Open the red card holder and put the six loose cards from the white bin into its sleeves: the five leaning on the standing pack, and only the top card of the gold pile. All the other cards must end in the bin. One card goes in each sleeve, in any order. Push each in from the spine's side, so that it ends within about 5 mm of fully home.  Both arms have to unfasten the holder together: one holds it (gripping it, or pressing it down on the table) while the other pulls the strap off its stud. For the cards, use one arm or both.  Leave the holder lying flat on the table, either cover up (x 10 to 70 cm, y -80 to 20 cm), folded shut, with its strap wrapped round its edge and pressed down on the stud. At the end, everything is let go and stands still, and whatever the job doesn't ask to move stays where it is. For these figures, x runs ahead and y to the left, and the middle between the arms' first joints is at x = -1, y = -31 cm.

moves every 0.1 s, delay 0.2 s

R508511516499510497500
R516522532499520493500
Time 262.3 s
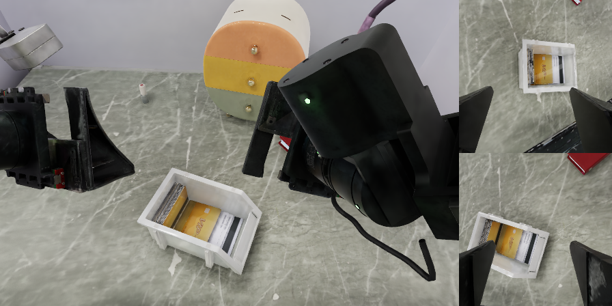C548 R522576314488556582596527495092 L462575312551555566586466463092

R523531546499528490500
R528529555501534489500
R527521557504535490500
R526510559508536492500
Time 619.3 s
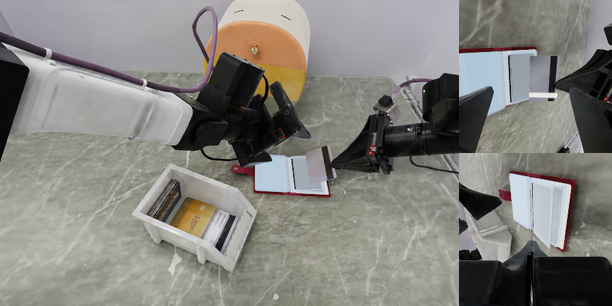C548 R555612343428557539561579497000 L532606349566555551566425497091

R485500502497499505500 L501498501
R487499501497499505500 L501498501
R489497500498499505500
R491495499498500504500
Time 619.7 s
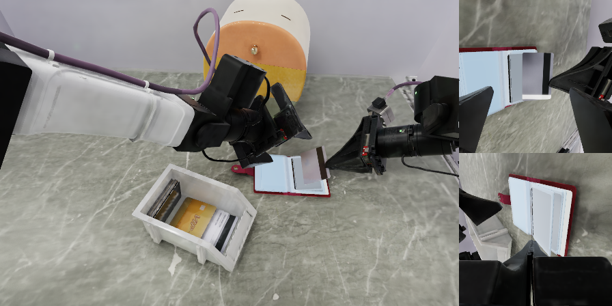C548 R553614344427557538560580496000 L533606349566555551566425497091

R492494498498499504500
R492495497498499504500
R492495496497499504500
R492495496498499504500
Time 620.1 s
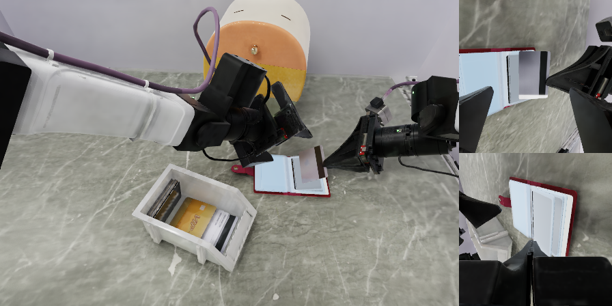C548 R553614345427557539560580496000 L533606349566555552566425497091

R494495496498499504500
R496496497499499503500
R499497498
R500499498
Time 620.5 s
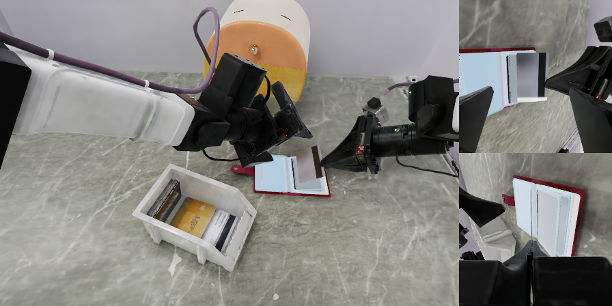C548 R551613345425555538558581496000 L533606349566555552566425497091

hold
hold
hold
hold
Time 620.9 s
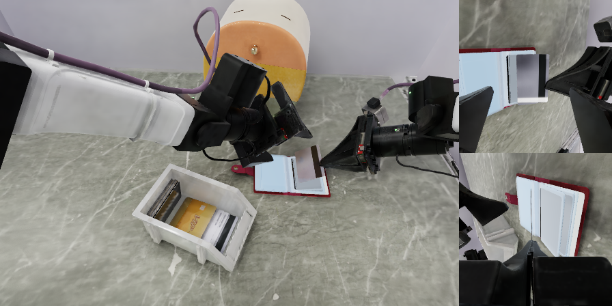C548 R550613344425554537557582496000 L533606349566555551566425497091

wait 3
R499501501 L498504501
R497502501 L496507502499500501500
R495503501 L495510503
R493504502 L493513503498499502500
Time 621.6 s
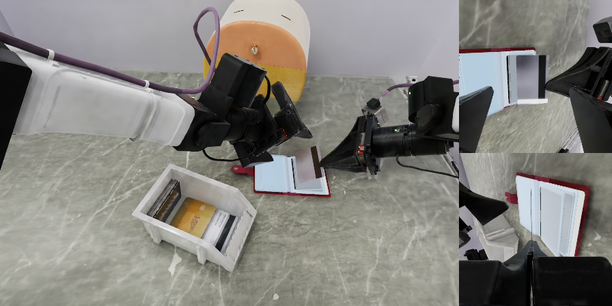C548 R550613344424554537557582495000 L533606349566555551566425497091

R491503503 L493513503
R491503504500500499500 L494513502498499502500
R492504505 L494513501
R493504505 L494514501498499502500
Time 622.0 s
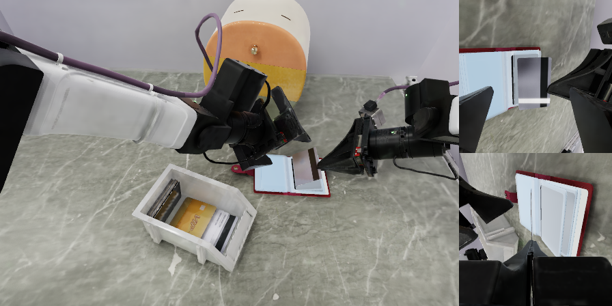C548 R548614343424554536556582495000 L533609349565557551567426498091

R495504506 L494511501
R495506505 L494512501
R495507505 L494512501498499502500
R496508504 L494511501
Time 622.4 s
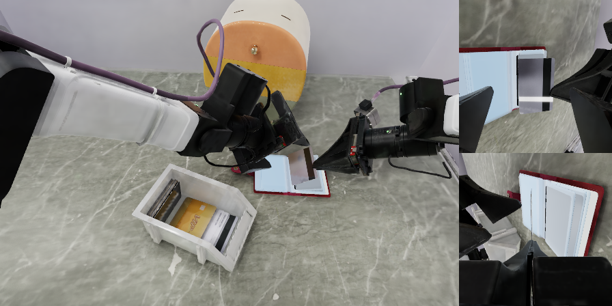C548 R546613343423554535556583496000 L533611349564558550568426499091

R497507504 L494510501
R499507504 L494507501
R500507504 L494505501
R500507504 L494505501
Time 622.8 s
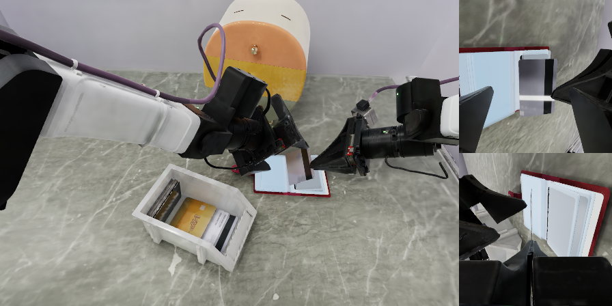C548 R545614343423553535555583496000 L533613349564559550568427499091

R500507504 L494505501
R500506504 L495505501
R501505503 L495505501
R501502502 L495504501
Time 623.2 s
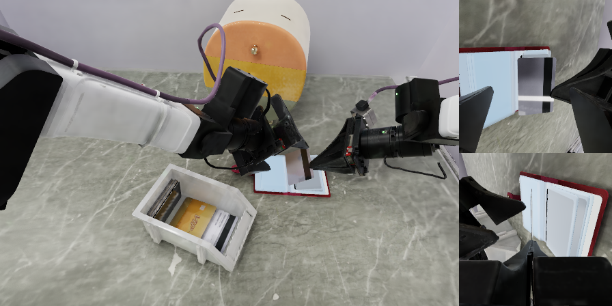C548 R545615344424554536556582495000 L533613349564559550568427499091

L495504501
L496504500
L497504499
L498504498
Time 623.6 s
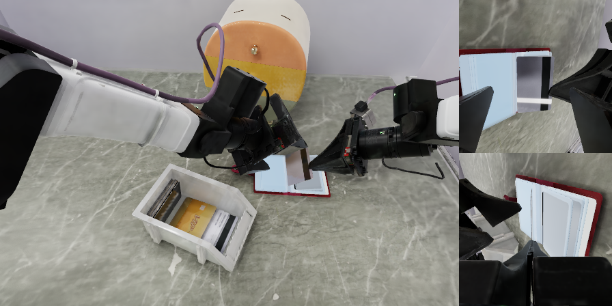C548 R545616345425555536557582495000 L532613350563559550568427500091

L499503498
L499503498
L499503498
L499503498
L499503498
L499502498
L499502498
L499502498
L499502498
L499502498
R500500500 L499502498
R499501499 L499502498
R499502499 L499502498
R499503499 L499502498
R499503499 L499502498
R499504499 L499502498
R499504499501499500500 L499502498
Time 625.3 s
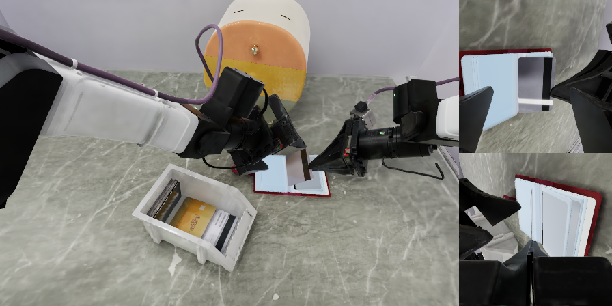C548 R545616344425555536557582494000 L532614350563559550568427500091

R499505499 L499502498
R499504500 L499502498
R499504500 L499502499
R499504500 L499502498
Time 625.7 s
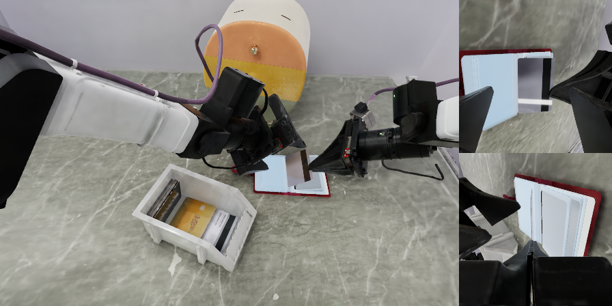C548 R545616344425555536557582495000 L532614350564559550568427500091

R499504500 L499502499
R499503499 L499502499
R499502499 L499502499
R499501499 L499502499
L499502499
